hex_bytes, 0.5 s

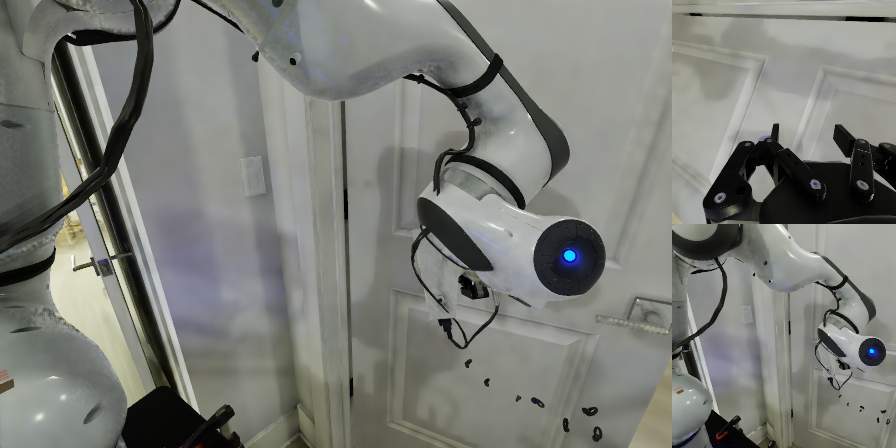R 222 314 547, 4 49 87, -14 -86 49, 72. Camera 738, -1 40 92, 100 3 0

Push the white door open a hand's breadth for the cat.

2204277FF81C3D09F6447
